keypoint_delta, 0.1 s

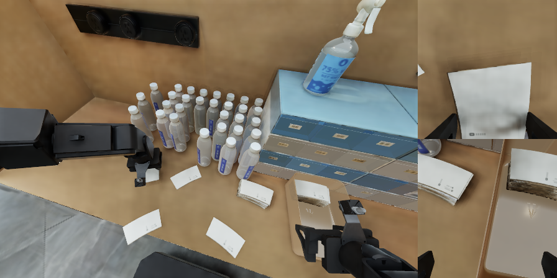R 285 425 51, 1 82 57, 100 0 -2, 94. L -212 526 267, 0 100 1, -99 0 -15, 59. Base. Camera 571, 2 78 62, 100 -3 0

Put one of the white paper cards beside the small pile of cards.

R500500500496500500505500500 L501500497505501502495501499 B500500500
